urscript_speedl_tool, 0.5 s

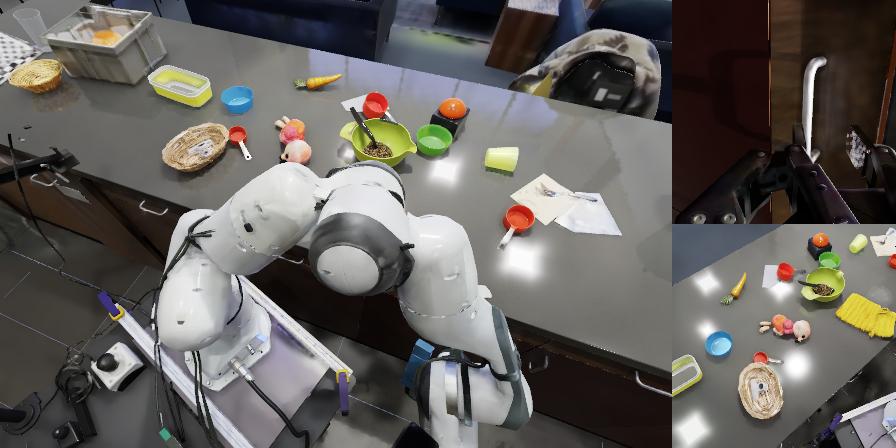R 310 867 246, 31 49 82, 17 -87 45, 37. Camera 796, 0 83 55, 100 0 0

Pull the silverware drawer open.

speedl(in_tool([0.000, -0.005, 0.044, 0.00, 0.00, 0.00]), a=5)
rq_move(146)
